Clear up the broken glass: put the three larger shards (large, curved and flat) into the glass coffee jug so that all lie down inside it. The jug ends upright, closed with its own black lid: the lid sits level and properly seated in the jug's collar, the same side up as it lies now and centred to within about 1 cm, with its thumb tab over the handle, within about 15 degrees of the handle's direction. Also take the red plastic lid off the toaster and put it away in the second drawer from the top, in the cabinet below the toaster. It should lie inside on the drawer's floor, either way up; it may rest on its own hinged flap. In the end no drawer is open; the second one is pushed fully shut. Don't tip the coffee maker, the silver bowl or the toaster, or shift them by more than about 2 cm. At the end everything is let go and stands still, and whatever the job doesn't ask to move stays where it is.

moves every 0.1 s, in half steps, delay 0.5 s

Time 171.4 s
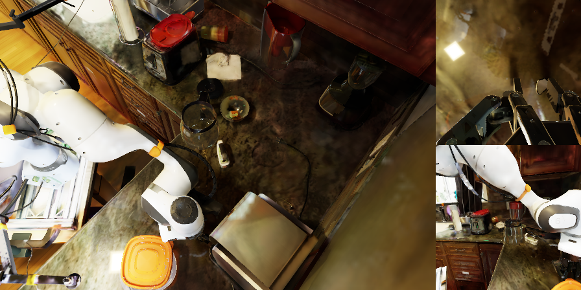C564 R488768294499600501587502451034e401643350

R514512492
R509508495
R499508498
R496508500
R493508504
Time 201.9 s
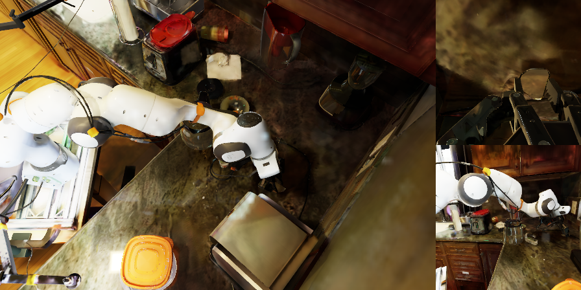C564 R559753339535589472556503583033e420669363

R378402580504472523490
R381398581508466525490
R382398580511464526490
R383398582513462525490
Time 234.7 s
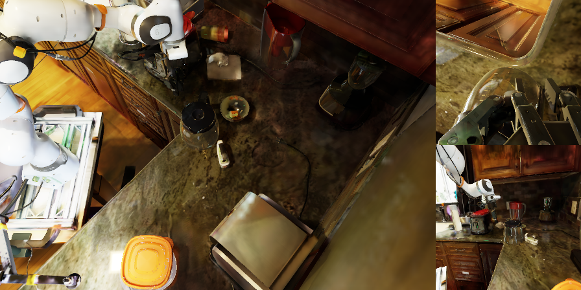C564 R466739421500593465532533589030e377628379

R391596521509402504500
R404582527507400484500
R408570537507398473500
R403562544508400470500
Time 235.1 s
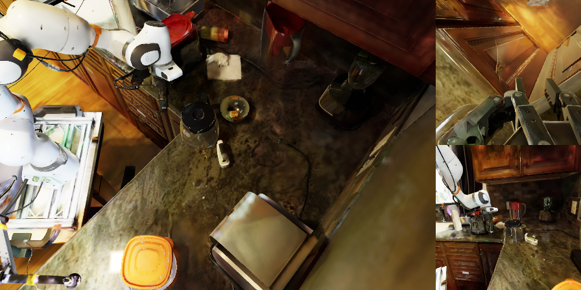C564 R449760416496594467484532593030e374627378

R401554552508402470500
R401552560508402470500
R403550568508402470500
R399554577508400470500
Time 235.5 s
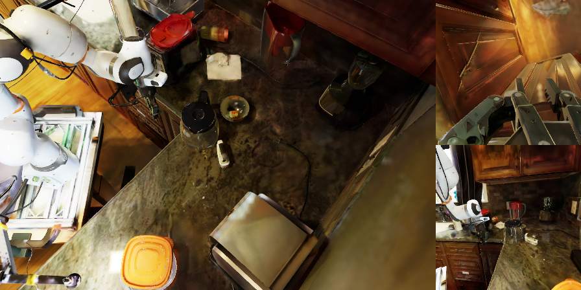C564 R436775420514595471442532575030e373627380

R386558590497400472500
R373560599485402472500
R360554609468412470500
R355546613454424469500
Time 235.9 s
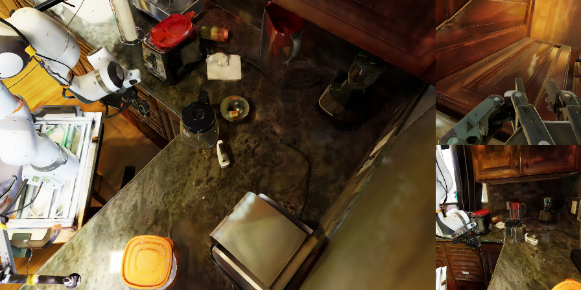C564 R426782427542589485420544541030e372628383

R358542613443428467500
R362546613436432466500
R379578605431456471500
R394610596430480477500
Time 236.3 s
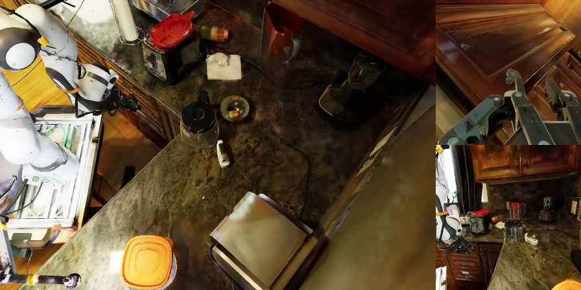C564 R411788441559581506419559498030e372630391

R423652581430504481500
R443684572431516483500
R486708550454528478500
R520720533477536474500
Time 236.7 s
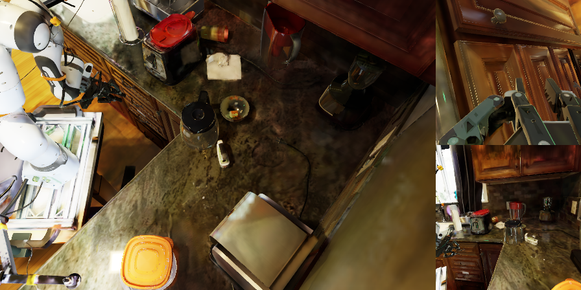C564 R391789459572569510441568457030e369640408

R536706513501536460500
R537682503515536447500
R521640499522530443500
R503606501524522443500
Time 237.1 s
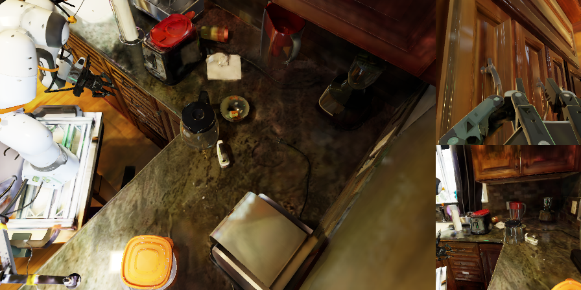C564 R381805473580559493448563442030e366662430

R493574500518518456500
R491552496514514468500
R494534494506512483500
R499522491502510492500
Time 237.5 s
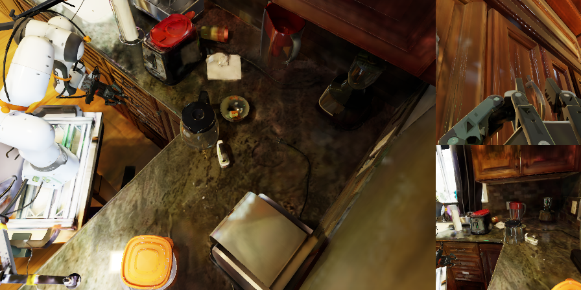C564 R388829476589541482456576453030e359693443

R500516488498508497500
R500512484496508498500
R497512479495506499500
R496512477495506499500
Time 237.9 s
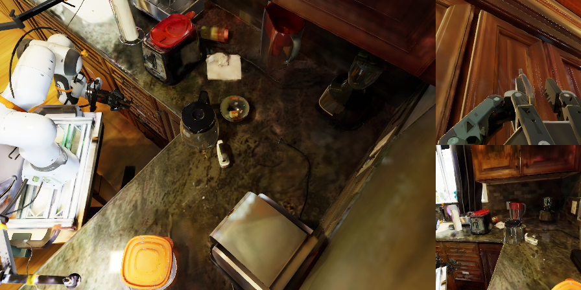C564 R387837477595525481470588464030e350712445

R496512481496502500500
R496508489
R498504497
hold
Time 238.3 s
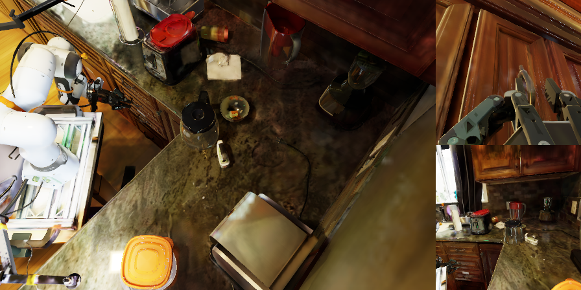C564 R388838478595524479470589466030e348715444

hold
hold
hold
hold
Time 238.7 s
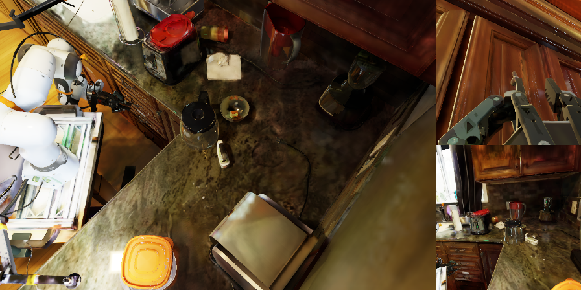C564 R387839475595523478470589465030e348716444

hold
R507500503
R511502507
R523502514
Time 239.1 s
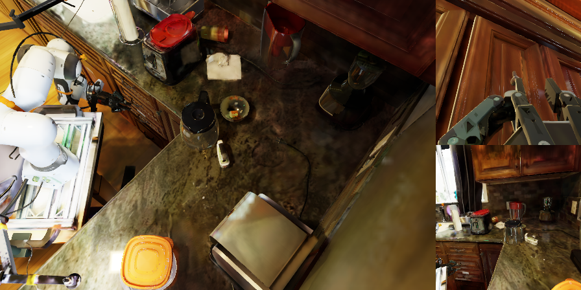C564 R387839476595523478470589465030e347717444

R530506519502500499500
R531508521
R527512519
R518516515
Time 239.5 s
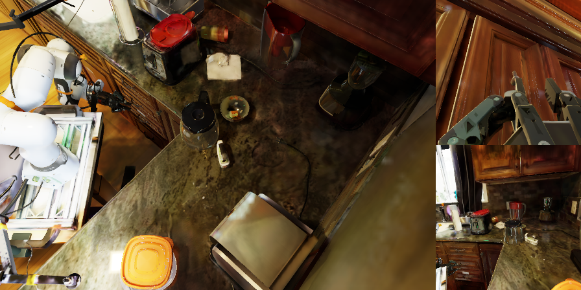C564 R388839476595523478470589464030e347717444

R513518511
R507518508
R506516506e495506499
R503514505e495504499
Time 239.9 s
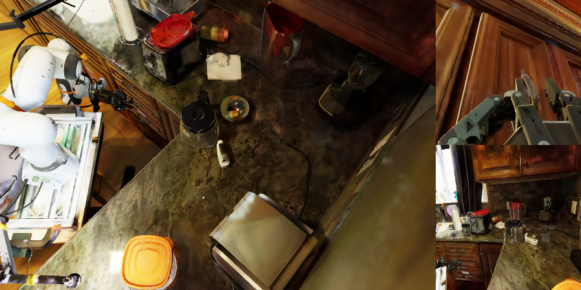C564 R392838478595521477472589465030e348717444

R502512503
R499510503
R498510504
R499508503
